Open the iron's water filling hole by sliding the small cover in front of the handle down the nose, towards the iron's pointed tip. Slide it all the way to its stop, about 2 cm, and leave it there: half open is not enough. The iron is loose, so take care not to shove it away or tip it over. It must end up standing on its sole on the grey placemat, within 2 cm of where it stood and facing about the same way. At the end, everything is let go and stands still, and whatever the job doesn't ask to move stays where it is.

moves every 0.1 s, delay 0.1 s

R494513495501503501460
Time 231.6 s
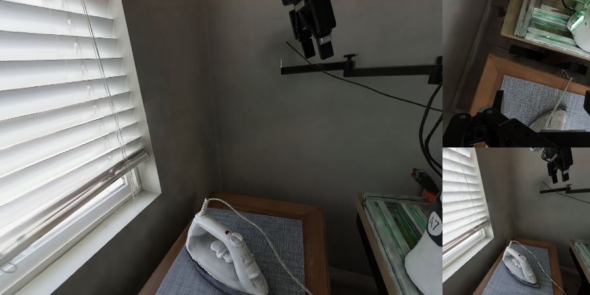C522 R550507369532595500495501400088e623435297

R488525489501507503460
R487526489501507503460
R483532486501509504460
R480535484502510505460
R477539481502512506460
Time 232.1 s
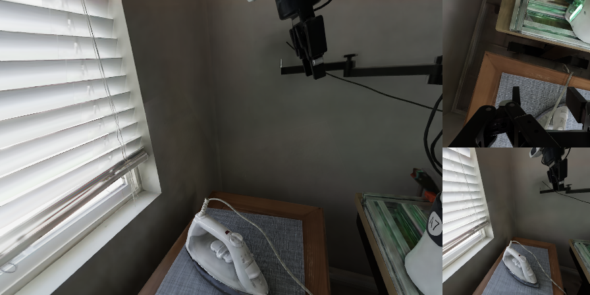C522 R547514367530595499489502401050e623435297

R483530485502509504460
R483531484502510504465
R481533484502511505475
R477538481502512506485
R483529485501510505495
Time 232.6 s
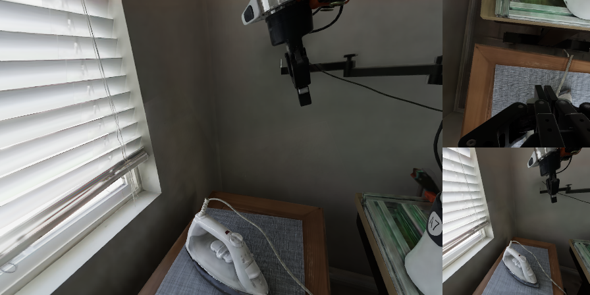C522 R541527362525597498477504403003e621434298

R483531484501510504500
R481533484501511505500
R477538481502512506500
R482529484501509504500
R482531484501510504500
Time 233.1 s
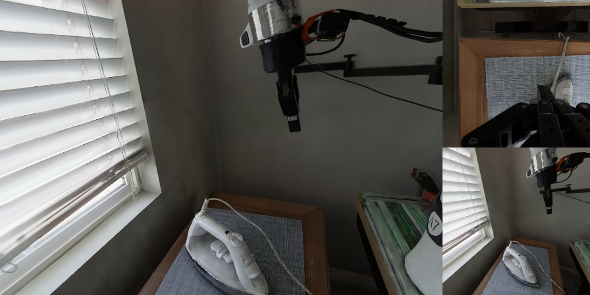C522 R535539357520598497466504406001e618432299

R480533483501511505500
R478538481502512505500
R484530484501509504500
R483531484501510503500
R481533484501511504500
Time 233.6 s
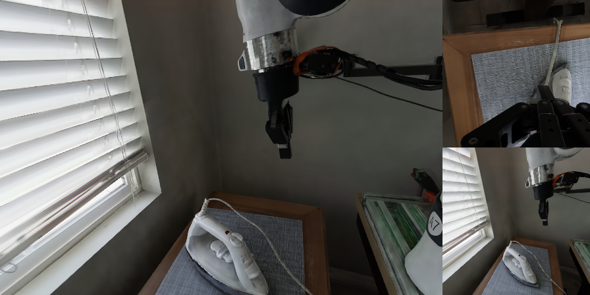C522 R529551351515599498455504411001e612430301

R478538481501512505500
R483530484500509504500
R484532484500510503500
R481534484501511504500
R478539482501512505500
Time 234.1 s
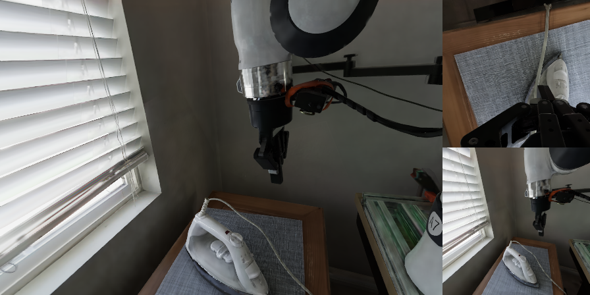C522 R524562347509600498446503416001e603428305

R484531484501509503500
R484533484501510503500
R482535484501511504500
R480537482501512504500
R485531484500510503500
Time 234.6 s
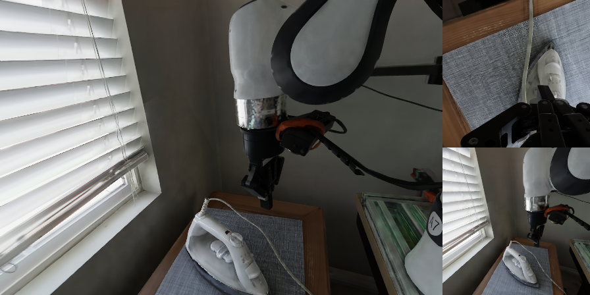C522 R517574342504600500436502423001e590426310

R486529486500508502500
R487525488499506501500
R487522489500505501500
R487519491500504501500
R487516492500504501500
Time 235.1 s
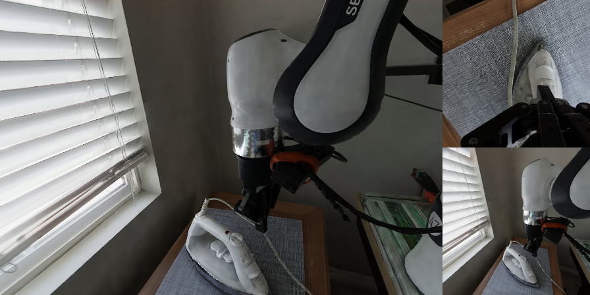C522 R514583338502600500431501428001e577427314

R488513494500503501500
R489512494500503501500
R490510495
R491510495
R491510495
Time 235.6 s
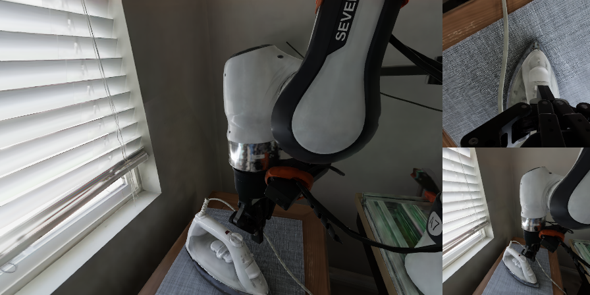C522 R512588336501600500429500430001e570428316

R492507496
R493505497
R494502498
R495501498
R495500498
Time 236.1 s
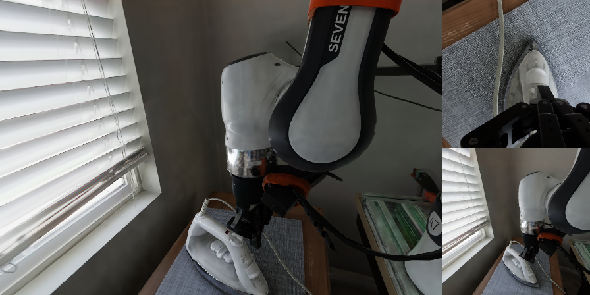C522 R511590335501600499428500430001e566429317

R496500498
R496500498
R498501499
hold
hold
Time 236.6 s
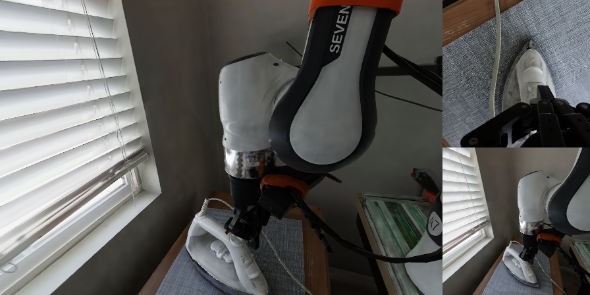C522 R510590334500600500428500431001e566429317

hold
hold
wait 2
R504512498499500500500
R507524495498499500500
R508525494
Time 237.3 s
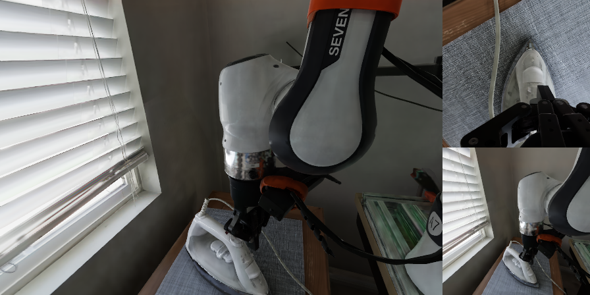C522 R510591334500600500428500430001e564430318

R508529495
R507528497
R504526499498500500500
R503523500
R501519502
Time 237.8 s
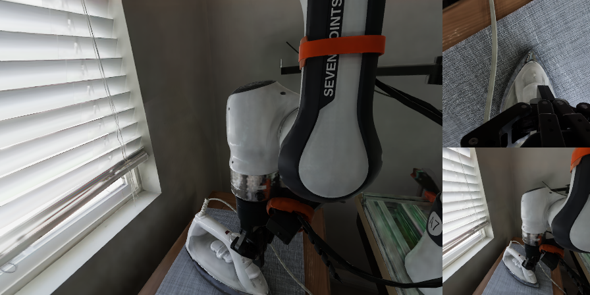C522 R512600332500600498428499430001e554434322

R501516503
R500513504
R501512504
R501511505
R502511505499499501500
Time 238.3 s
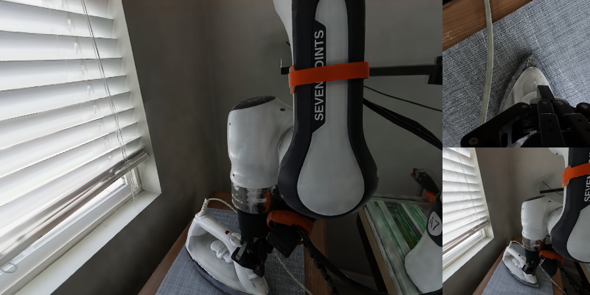C522 R512605331500600497428498430001e547438324

R502509505
R502506506
R502504505
R501501505
R501501505
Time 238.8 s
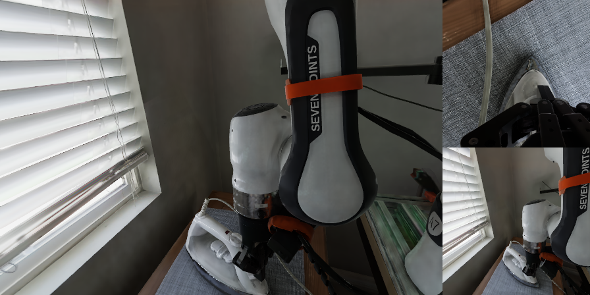C522 R512608331499600496428497431001e544440326

R501501505
R501501505
R501501504
R500501502
R500500502
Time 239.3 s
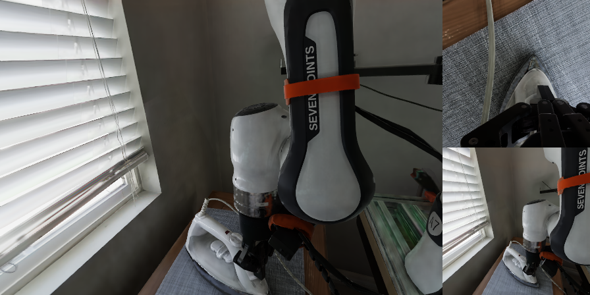C522 R512608332499600496429497429001e544440327

R500500502
R500500502
R500500502
hold
hold
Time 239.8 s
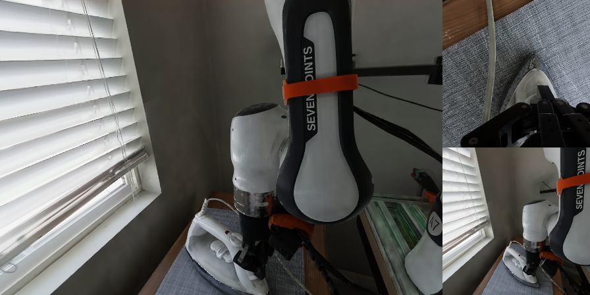C522 R512608332499600496429497430001e544441327

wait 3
R501502500
R502505499
R503507497
R505509496
R505510495
R506510494
R504507495
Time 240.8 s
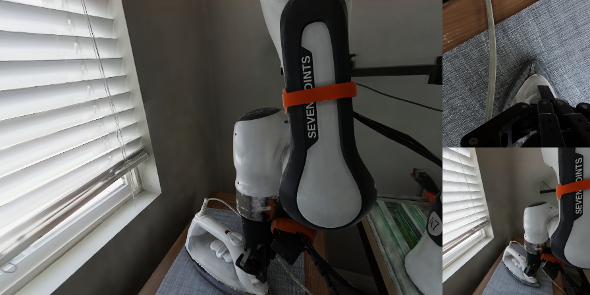C522 R513610331499600496429496430001e542442328

R504507495
R504507495
R505507494
R505508494
R505508494
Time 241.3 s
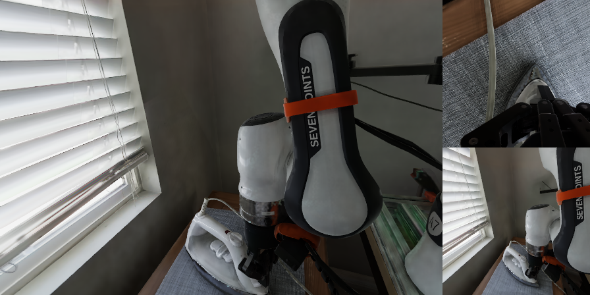C522 R514612331498600496428496430001e540444328

R505507494
R505507494
R505507494
R505507494
R505507494
R505507494
R505507494
R505507494
R505507494
R505507494
R505507494
R505507494
R506501493
R506495493
R508484491
R510473489501500497500
R509451490502500497540
R507431491503499497540
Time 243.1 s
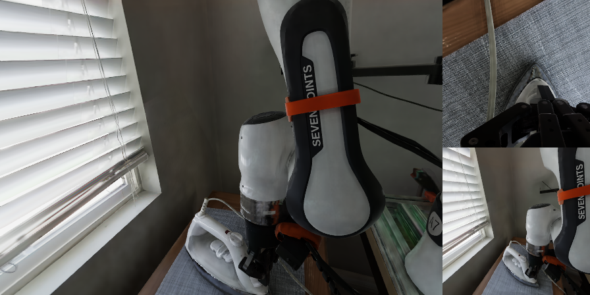C522 R514610331498600496428496431002e543442327

R503416494503499498540
R506430493502500499540
R506428495502501499540
R512451492501501499540
R513468491501500499540
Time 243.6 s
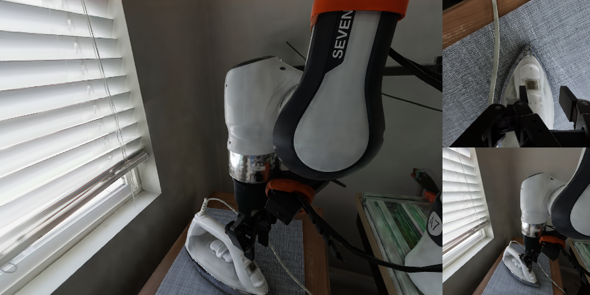C522 R511589333499600499429499430046e566429317

R514483489501500499538
R514492488500500498529
R513496488500500497519
R511496488500500497510
R508495490
